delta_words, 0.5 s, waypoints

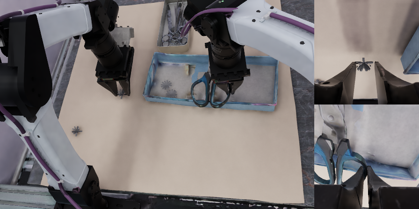R 17 646 416, -1 98 21, 100 1 -2, 8. L -256 668 465, 1 100 5, 99 0 -15, 28. Camera 703, -20 84 51, 97 23 0

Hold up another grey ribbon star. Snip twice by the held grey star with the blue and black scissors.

R right 1 down 14 near 2 tipnear 2 cw 1 tipright 1 open 21 L right 0 tipaway 0 close 1
